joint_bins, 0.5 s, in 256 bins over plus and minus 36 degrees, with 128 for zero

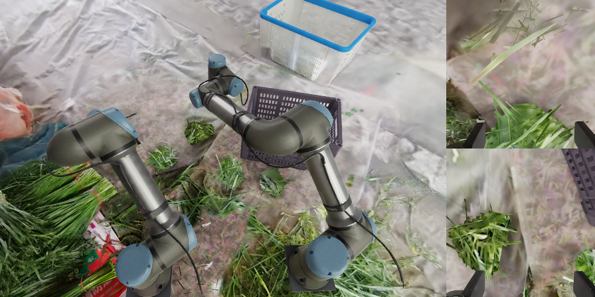R joints -57 -139 -56 -73 93 75, 745 36 270, 1 3 -100, -67 -74 -3, 88. L joints -56 -137 -89 -60 72 -51, 630 471 97, -2 -37 -93, 100 -4 0, 88. Camera -144 24 1237, 56 -1 -83, -4 -100 -1

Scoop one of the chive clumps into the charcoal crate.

153 111 121 157 128 227 255 128 128 128 128 128 128 255
